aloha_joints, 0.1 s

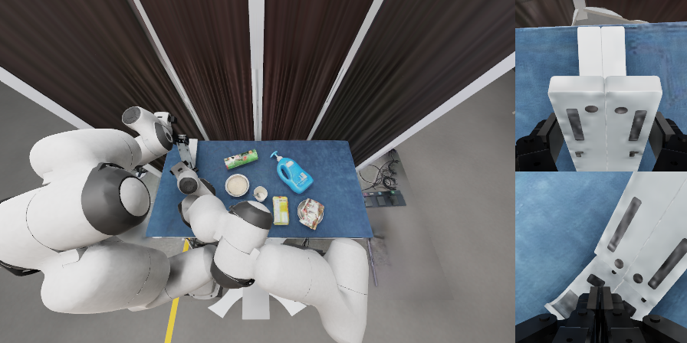R joints 75 59 -19 -89 18 182 -35, 447 433 30, 46 43 -78, 68 -73 0, 1. L joints 22 13 -3 -128 -13 156 -15, 573 442 163, 28 -1 -96, 0 -100 2, 56. Camera 121 -1 898, 38 3 -93, 4 -100 -1
[0.392, 0.224, -0.054, -2.241, -0.221, 2.719, -0.263, 0.66, 1.317, 1.035, -0.328, -1.549, 0.306, 3.180, -0.614, 0.02]

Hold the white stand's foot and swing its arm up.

[0.420, 0.084, -0.057, -2.390, -0.274, 2.736, -0.191, 0.53, 1.317, 1.036, -0.329, -1.557, 0.304, 3.173, -0.615, 0.00]
